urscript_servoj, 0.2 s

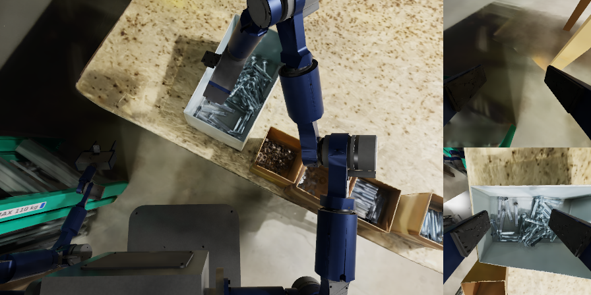R joints 9 85 58 -49 55 124 -31, 555 -177 156, 15 19 -97, 90 -43 6, 85. L joints -88 -100 85 -56 35 5 -23, 575 394 -523, 75 2 -66, 1 -100 -2, 86. Torso joints 349. Base. Camera 259 -177 735, 22 0 -97, -2 -100 0
servoj([0.1561, 1.4766, 1.0180, -0.8495, 0.9604, 2.1701, -0.5446]) # right
rq_move(2) # right
servoj([-1.5373, -1.7403, 1.4792, -0.9815, 0.6025, 0.0945, -0.4017]) # left
rq_move(0) # left
set_torso([0.349])
set_base([0.000, 0.000, 0.0000])

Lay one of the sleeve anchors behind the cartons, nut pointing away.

servoj([0.1086, 1.4018, 0.8443, -0.9368, 1.1490, 2.0668, -0.4781]) # right
rq_move(0) # right
set_base([0.000, 0.000, -0.0006])
